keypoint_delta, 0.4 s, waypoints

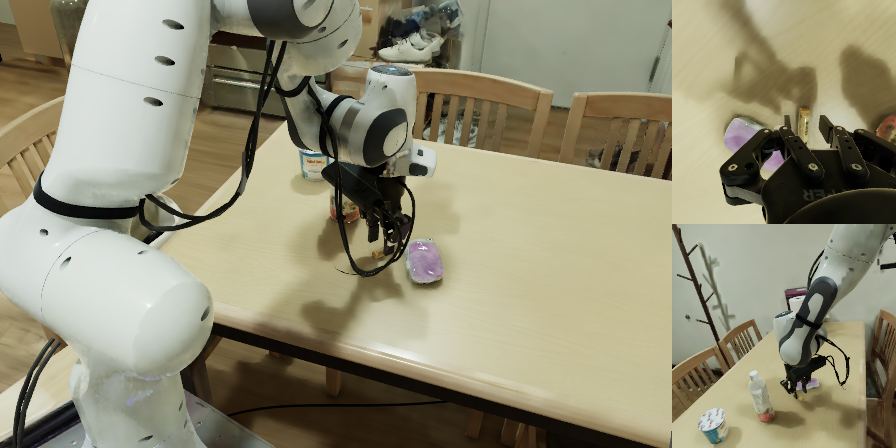R 87 697 907, -1 100 -2, -56 1 83, 43. Camera 732, 0 58 81, 100 0 0

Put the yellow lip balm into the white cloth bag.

R502516503505500501501499509
